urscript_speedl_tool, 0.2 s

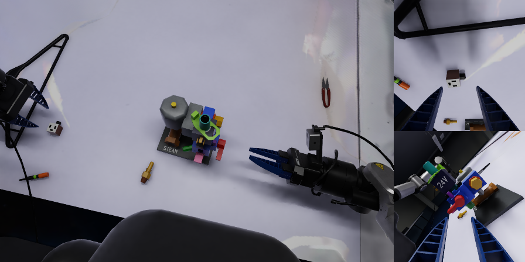R 144 650 191, -95 -4 29, 18 71 68, 39. L -451 703 327, 26 96 -7, 29 -1 96, 57. Camera 776, 0 93 37, 100 0 0

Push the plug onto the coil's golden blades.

speedl(in_tool([0.002, -0.001, -0.005, 0.00, 0.00, 0.00]), a=5) # right
rq_move(155) # right
speedl(in_tool([-0.009, -0.017, 0.023, 0.00, -0.13, -0.13]), a=5) # left
rq_move(109) # left
